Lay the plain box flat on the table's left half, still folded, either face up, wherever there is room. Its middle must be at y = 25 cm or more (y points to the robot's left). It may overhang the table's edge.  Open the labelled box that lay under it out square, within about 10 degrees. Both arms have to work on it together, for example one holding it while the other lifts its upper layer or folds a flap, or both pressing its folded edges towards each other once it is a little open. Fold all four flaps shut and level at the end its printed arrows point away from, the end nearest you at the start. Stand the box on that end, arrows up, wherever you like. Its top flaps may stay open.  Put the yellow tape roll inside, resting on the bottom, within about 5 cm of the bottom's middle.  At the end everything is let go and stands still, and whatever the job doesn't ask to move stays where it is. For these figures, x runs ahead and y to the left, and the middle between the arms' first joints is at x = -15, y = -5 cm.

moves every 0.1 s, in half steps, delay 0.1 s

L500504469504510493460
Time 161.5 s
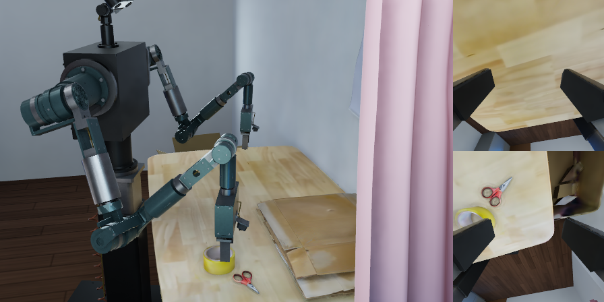C520 R496661503499600499487499401080e433645503 L520662714497600499487498401080e459646725

R505496499 L499512441508520486460
R505496499 L499516410511530478482
L498518391514536473500
L495520385515540472500
L495520385515540472500
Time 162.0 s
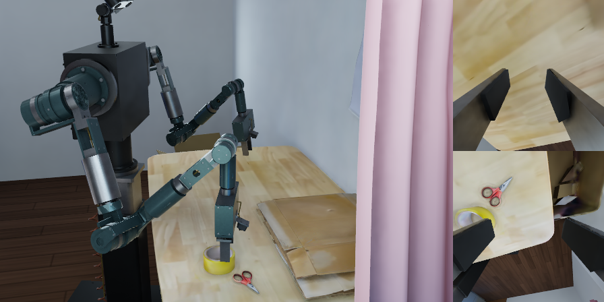C520 R496661503499600499487499401080e433645503 L522664692518598507463513408042e456648723

L496520383515538472500e486510477
L496520383514538473500e490508475
L496520380514540473500
L497520386515540472500
L498520384517540473500
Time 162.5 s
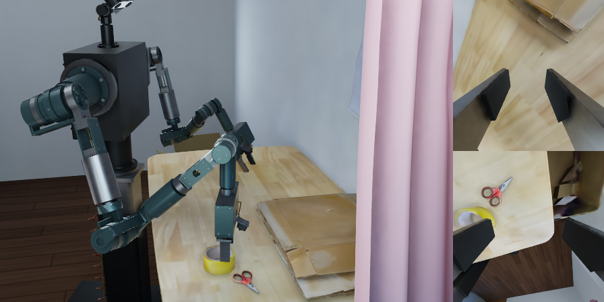C520 R496661503499600499487499401080e433645503 L522668660547588507440538430041e454650718

L498518384517538473500e480508453
L499514382514538469500e469512448
L493520381515538472500
L496520383515538472500
L499518382515538472500e434518443
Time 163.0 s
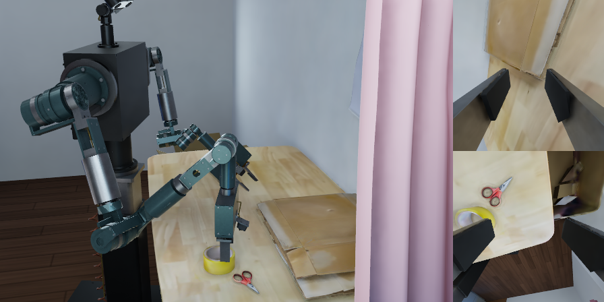C520 R496661503499600499487499401080e433645503 L522672628571570496434565462041e452651708

L498526389515536476500
L501534395512534477500
L522548434509524482500e475502475
L536568468505512491500e483502485
L533558492
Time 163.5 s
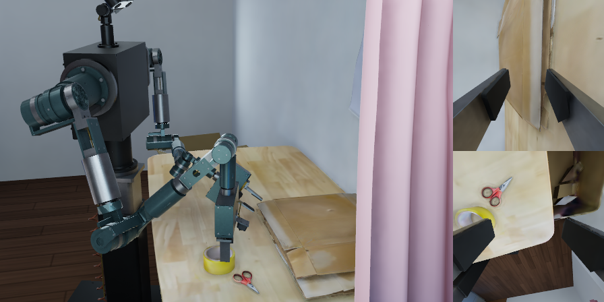C520 R496661503499600499487499401080e433645503 L527682602582554479444582490041e443652698

L526544504
L514522504e481504493
L502506504e476506493
L495506501
L497504501
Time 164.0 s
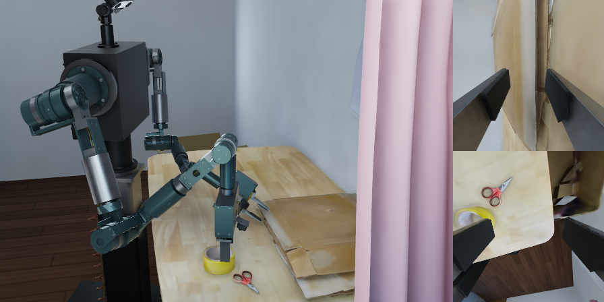C520 R496661503499600499487499401080e433645503 L531687602582554480444582490041e441653697

hold
hold
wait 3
L511508502
L518514504
L531514507
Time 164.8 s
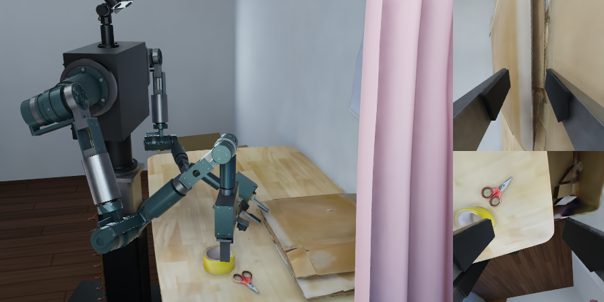C520 R496661503499600499487499401080e433645503 L531689602582554480443582490041e441653697

L541510509e502496492
L542492507e500496488
L537480504
L526476500
L514476499
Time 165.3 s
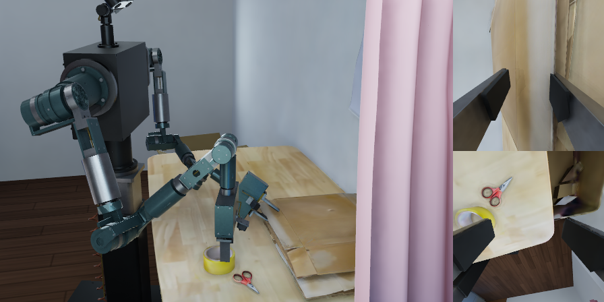C520 R496661503499600499487499401080e433645503 L541688604581554480443582490041e443651695

L505486499
L501496498
hold
hold
L500500500501500498460
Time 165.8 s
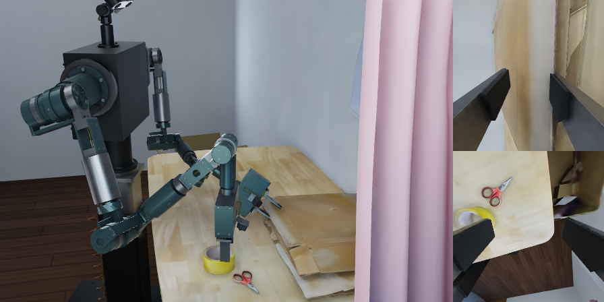C520 R496661503499600499487499401080e433645503 L542686603581554480443582490041e444651695

L500500500501500498460
L500500500500502500482
hold
hold
hold
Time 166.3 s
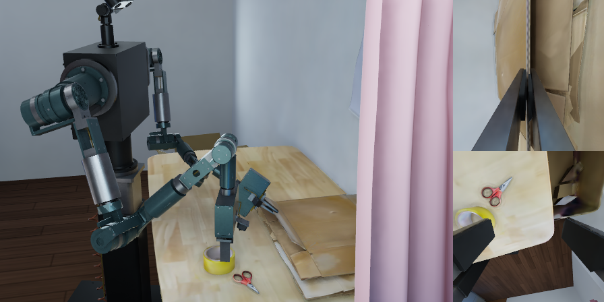C520 R496661503499600499487499401080e433645503 L542686603582554479443582490002e444651695

hold
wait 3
L488486504500496500500
L477472507500494500500
L468474544498492499500
L461482584501490498500
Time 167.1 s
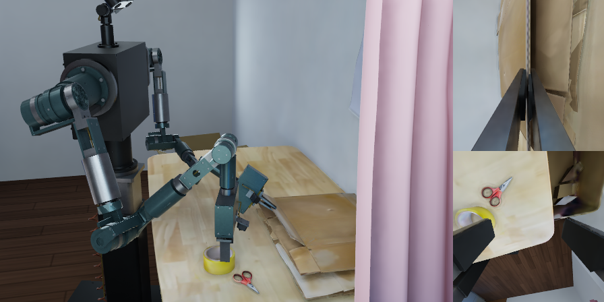C520 R496661503499600499487499401080e433645503 L539681606583553482444583490002e442652697

L459496609499490497499
L459506620500494496499
L460506628501496494499
L461506633502498492499e414514609
L459510632501498494499e407502607
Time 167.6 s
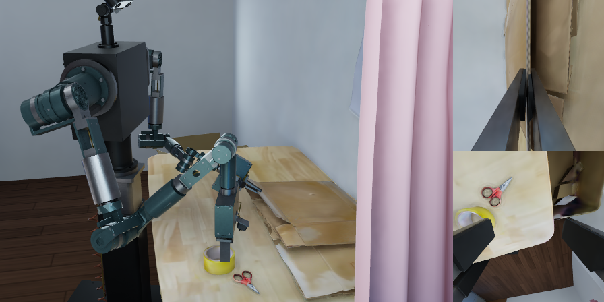C520 R496661503499600499487499401080e433645503 L529679636586549487450586488002e429658721

L454516636500496496499
L455514634
L458514634502500497499
L458514634
L456514630502500497499e447434625
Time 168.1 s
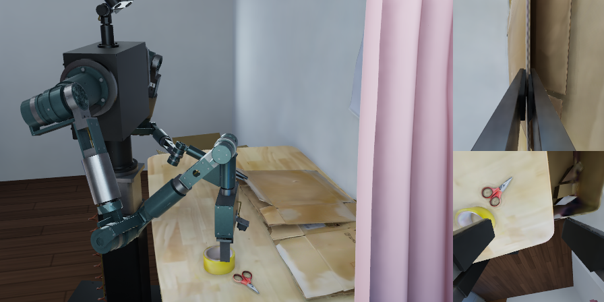C520 R496661503499600499487499401080e433645503 L517682675589545488454588488002e409649756

L455514632e455420623
L456512633
L459508632
L458504634
L457504631
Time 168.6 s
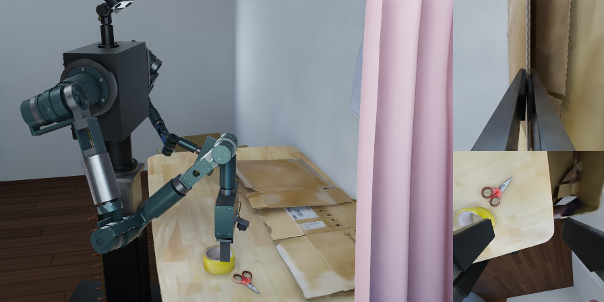C520 R496661503499600499487499401080e433645503 L507684707589543489456589488002e403627785

L460504630e561350591
L461504629e550360561
L462502631
L453508626
L454508622
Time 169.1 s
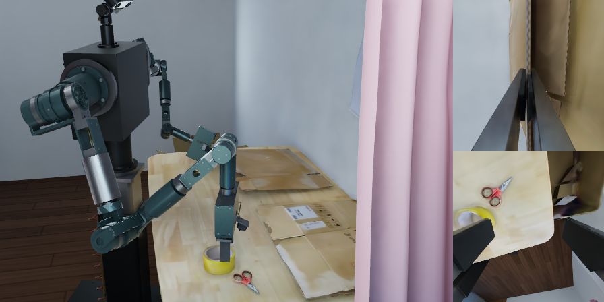C520 R496661503499600499487499401080e433645503 L498684743590543490456589489002e421590805

L451516618e768446434
L460518616e826472427
L459536555494502506499e818510432
L471538524490500505499e786534438
L478528513494498506499e766538440
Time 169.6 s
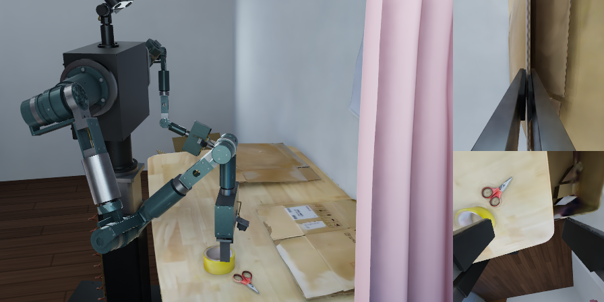C520 R496661503499600499487499401080e433645503 L492687767590543489456589490002e421576806

L486514501e757532444
Le755530443
Le754530444
Le754528444
Le754528444
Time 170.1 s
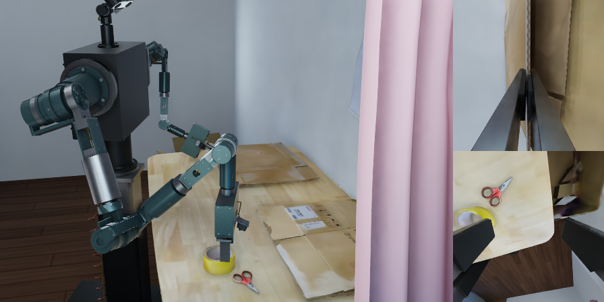C520 R496661503499600499487499401080e433645503 L490689767589545489454588489002e422578805

Le754528444
Le754528444
L504498500e754528444
L496502500e754528444
L504498500e754528444
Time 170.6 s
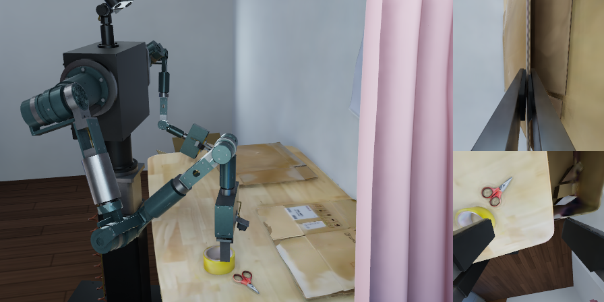C520 R496661503499600499487499401080e433645503 L490689767589545489454588488002e422578805

L496504500e754530444
L504496500e754528444
L494502499e754528444
Le755530443
Le754528444
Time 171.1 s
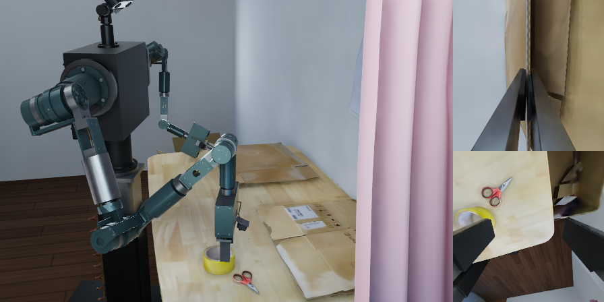C520 R496661503499600499487499401080e433645503 L490689767589545489454588488002e422577805

L504496500e754528444
L495502501e754528444
L503498499e755530443
L496502500e754530444
L506498501e755528443
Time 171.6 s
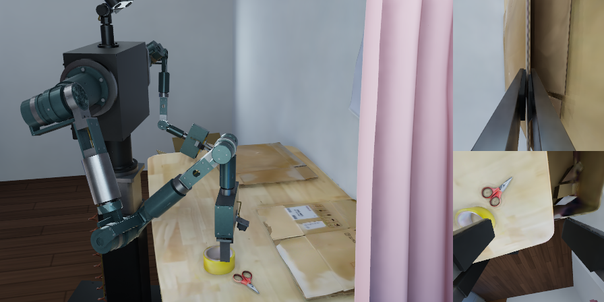C520 R496661503499600499487499401080e433645503 L490689767589545489454588488002e422578805

L497502498e754530444
L504498500e754528444
Le754530444
L503498502e754528444
L494504499e754528444
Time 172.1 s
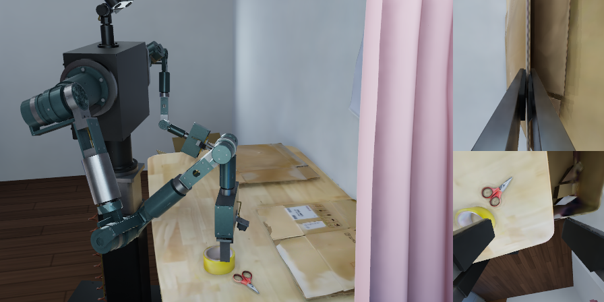C520 R496661503499600499487499401080e433645503 L489690767589545489454588488002e422578805

Le755528443
Le754528444
Le754528444
Le754526444
L506496501e754528444
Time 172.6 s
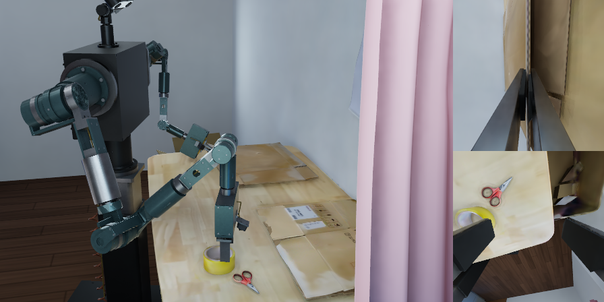C520 R496661503499600499487499401080e433645503 L490689767589545489454588488002e422578805

L495502501e754528444
Le755530443
Le754528444
L504498500e754528444
Le754528444
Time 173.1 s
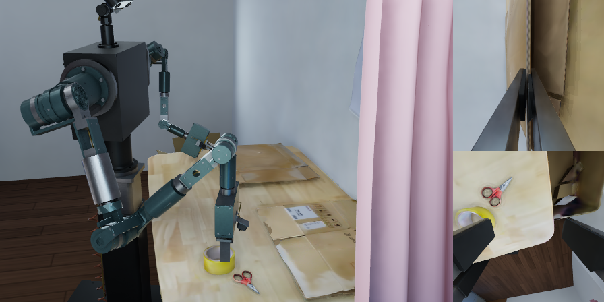C520 R496661503499600499487499401080e433645503 L490689767589545489454588488002e422578805

Le754528444
Le754528444
Le754528444
L496502500e754528444
L504498500e754528444
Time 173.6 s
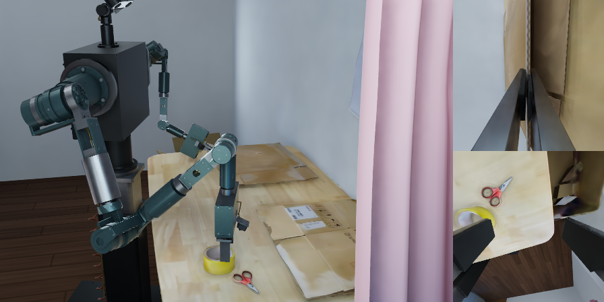C520 R496661503499600499487499401080e433645503 L490689767589545489454588488002e422578805

L496504500e754528444
L504498500e754528444
Le754528444
Le755528443
L502496501e754526444
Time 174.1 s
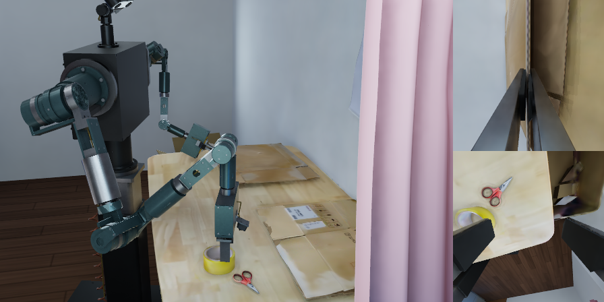C520 R496661503499600499487499401080e433645503 L489690767589545489454588488002e422578805

L504496500e754528444
L495504501e754528444
Le755530443
Le754528444
Le754528444
